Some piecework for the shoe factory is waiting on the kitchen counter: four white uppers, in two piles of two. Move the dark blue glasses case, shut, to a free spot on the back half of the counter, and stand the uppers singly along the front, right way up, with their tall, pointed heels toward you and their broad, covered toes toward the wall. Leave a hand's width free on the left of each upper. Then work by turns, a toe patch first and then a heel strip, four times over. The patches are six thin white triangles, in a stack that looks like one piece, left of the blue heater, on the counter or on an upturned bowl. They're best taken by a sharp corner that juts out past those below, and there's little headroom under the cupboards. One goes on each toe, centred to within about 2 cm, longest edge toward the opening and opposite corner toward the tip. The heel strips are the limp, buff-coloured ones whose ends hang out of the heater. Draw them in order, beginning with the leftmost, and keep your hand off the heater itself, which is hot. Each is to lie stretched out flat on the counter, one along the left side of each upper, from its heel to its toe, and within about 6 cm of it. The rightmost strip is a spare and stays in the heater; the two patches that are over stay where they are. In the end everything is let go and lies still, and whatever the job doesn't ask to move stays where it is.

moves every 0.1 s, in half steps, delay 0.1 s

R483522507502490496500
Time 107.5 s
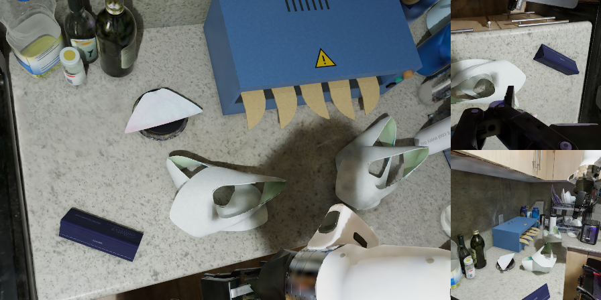C569 R533651256472596506405473481088e565585133

R468544513505480494500
R451564521506472491500
R444578525507466490500
R443580526506464488500
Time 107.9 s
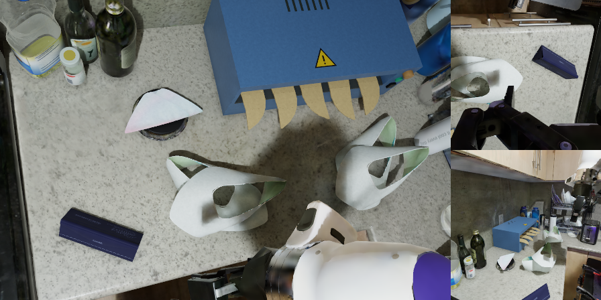C569 R528658258475597505407477472088e567582137

R442580529506464488500
R443578531506464488500
R443578531506462488500
R443578531506462488500
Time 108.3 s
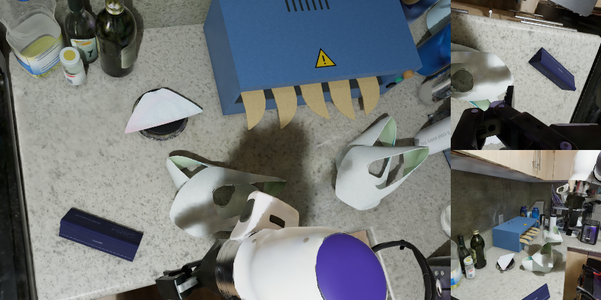C569 R520670261479598504412483456088e567576147

R443578531506462488500
R443578531505462489500
R443578531505462489500
R443578534505462489500
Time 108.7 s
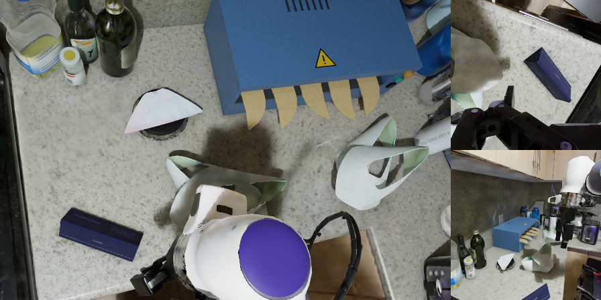C569 R512681263484599503420489441088e564570160

R442576536505462489500
R441576538505462489500
R440576540503462488500
R440576540502460489500
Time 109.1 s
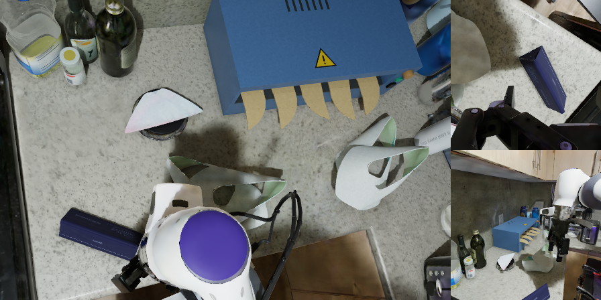C569 R504692266488599502431493428088e558566175

R438576540502460489500
R436578541502460489500
R436578541502462489500
R451558535503472493500
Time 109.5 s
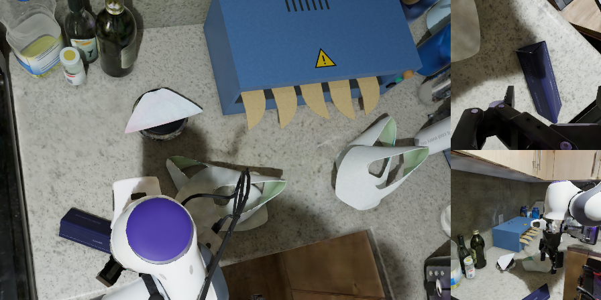C569 R496703269494600501445497416088e549565190

R454552533501474494500
R459546532501474494500
R459542529502474496500
R466530524503480498500
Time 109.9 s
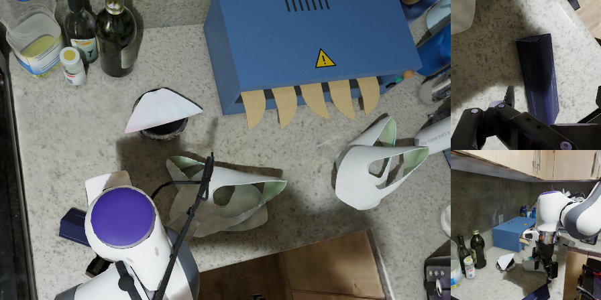C569 R491711272497600499455498411088e542567200

R469528522503482498500
R474524521503484498500
R475520520502484499500
R475518520502486499500
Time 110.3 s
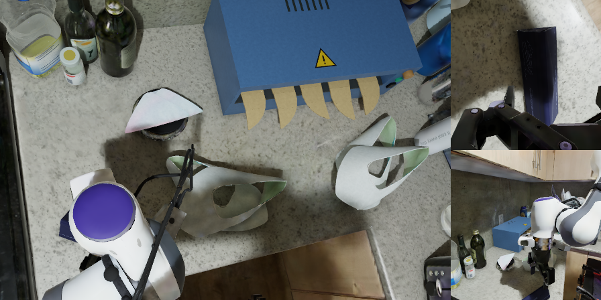C569 R488715273499600499460498408088e539568206

R477516519502488499500
R478516518503488498500
R480514517504488499500
R479514515503488500500
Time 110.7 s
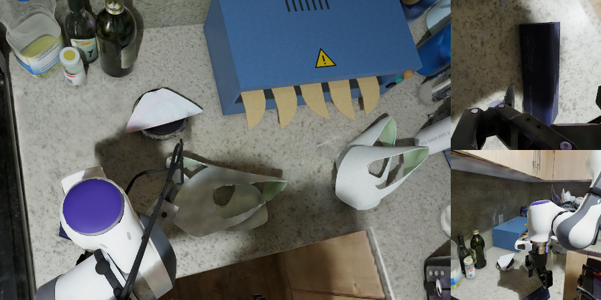C569 R486717274500600498464499407088e536570209

R483510514503492500500
R485504513503492500500
R489500513503494500500
R491498511503494500500
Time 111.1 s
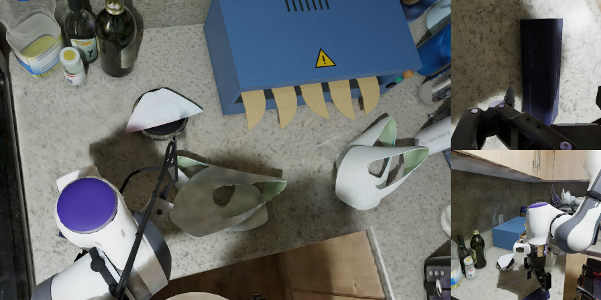C569 R485719275501600498466498406088e535571211

R493496510504494502500
R493496510503494500500
R493498507
R496498505
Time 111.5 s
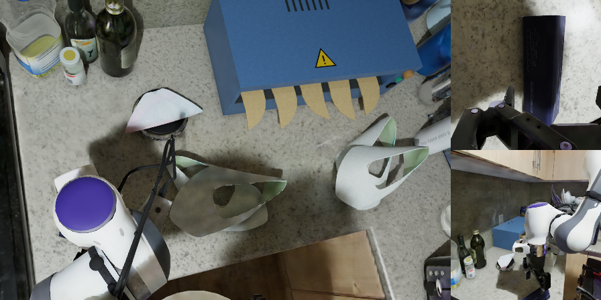C569 R484719276500600499468499405088e535571211

hold
hold
hold
hold
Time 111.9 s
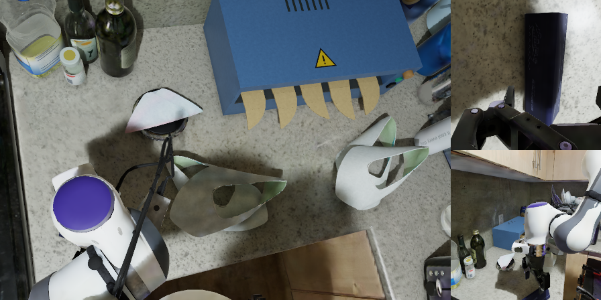C569 R484719276500600499469499405088e534571212

R498526501
R498550501
R497572500
R499586498
R500588500
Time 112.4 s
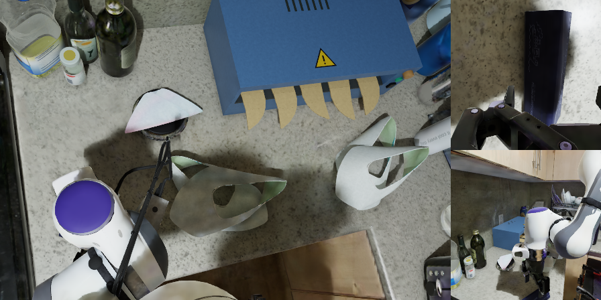C569 R483726276500600500470499404088e532574217

R501588504
R500574507502506499500
R500562507502506499500
R500538507502506499500
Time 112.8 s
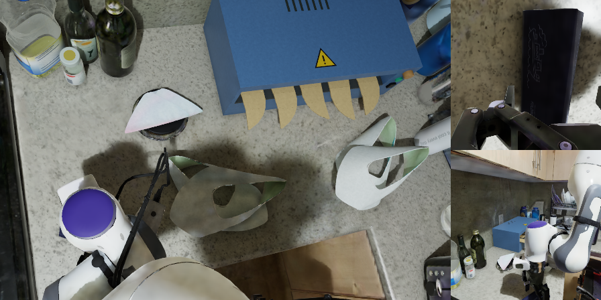C569 R483738275500600499471499404088e527579224

R500520507502506499500
R500504507502506499460
R502498506502506499460
R502496503502506499460
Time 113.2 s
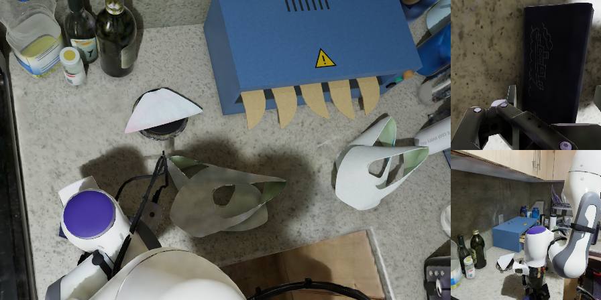C569 R483741276500600499471499404074e525582227

R504496502502506499460
R503498500502506499460
R503498500500504500460
R503498500500504500460
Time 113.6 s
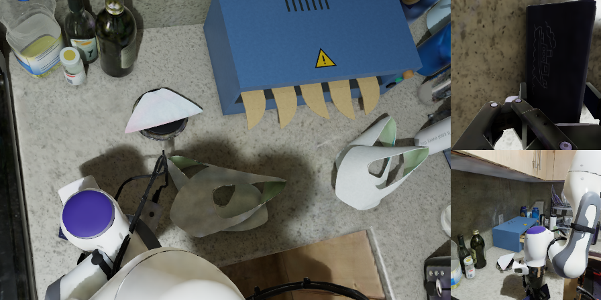C569 R483740276500600500470500405063e525582227

R504498499500504500460
hold
hold
hold
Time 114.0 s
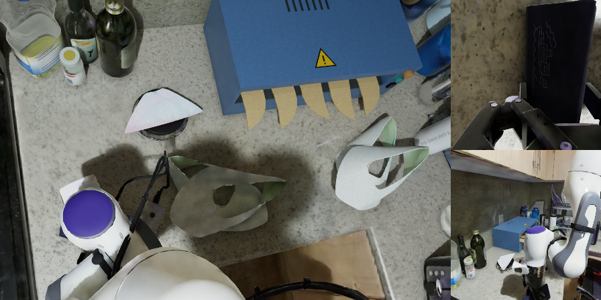C569 R483740276500600500468500405063e525581227

hold
R500474497
R500452497
R502428496
R503412493
R505402489
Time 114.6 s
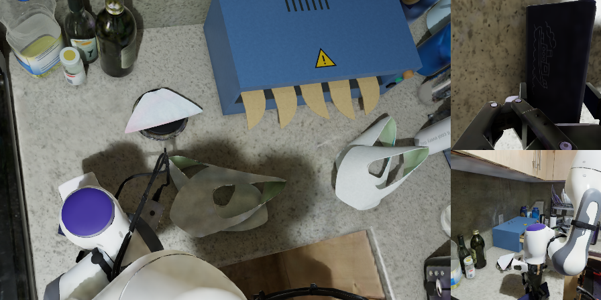C569 R483735278500600501468501405063e527579224

R505400487
R506426484
R506452484
R507474483
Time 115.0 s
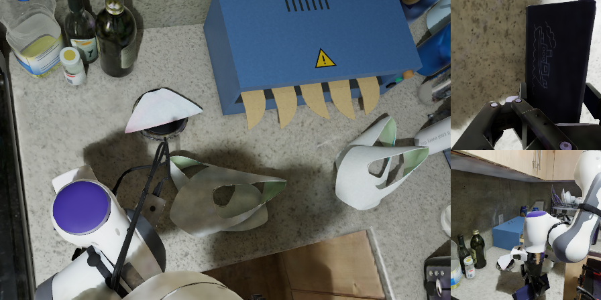C569 R483724278500600502468502405063e531574217

R506488484
R505492487
R502492489
R501490492
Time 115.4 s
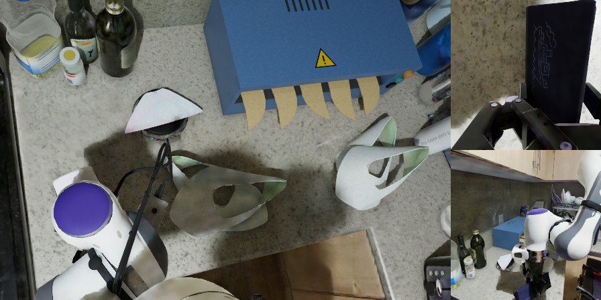C569 R483724277500600501467501406063e532573215

R502490496
R502492499
hold
hold
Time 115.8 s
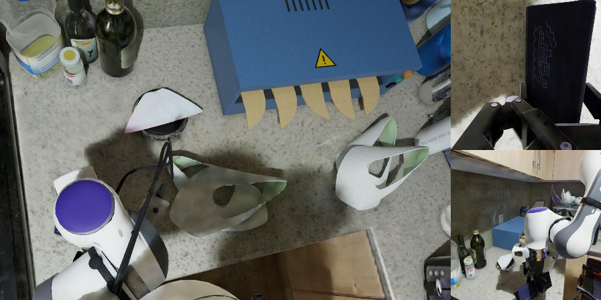C569 R483722276500600500468500405063e533572215

hold
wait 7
R485502528500492500490
R475502555500484500490
R465504582500478500490
